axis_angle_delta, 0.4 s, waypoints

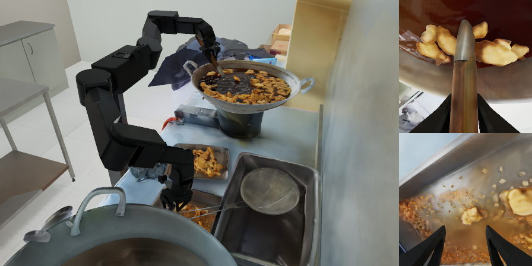R 354 -342 70, -17 -26 -95, 42 85 -31, 53. L 225 541 324, 23 15 -96, -64 -72 -26, 30. Camera 698 -1001 924, -28 78 -56, 94 34 0

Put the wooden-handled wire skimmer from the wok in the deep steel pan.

right position: 0.0 0.0 0.0; gripper: 5.5
left position: -1.7 0.8 3.8; rotation: -0.56 -0.64 -0.52 4.1; gripper: 0.0
